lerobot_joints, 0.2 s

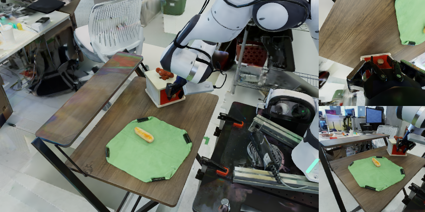R joints 14 36 -18 -123 81 171 -40, 582 -122 56, 36 -3 -93, 59 78 20, 54. Camera 204 800 874, 33 -67 -66, -90 -44 0
{"j1.pos": 13.8, "j2.pos": 35.6, "j3.pos": -18.2, "j4.pos": -123.1, "j5.pos": 81.0, "j6.pos": 171.3, "j7.pos": -39.9, "grip.pos": 62}

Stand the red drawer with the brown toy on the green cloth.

{"j1.pos": 14.2, "j2.pos": 36.0, "j3.pos": -18.8, "j4.pos": -122.8, "j5.pos": 80.3, "j6.pos": 170.9, "j7.pos": -38.9, "grip.pos": 62}
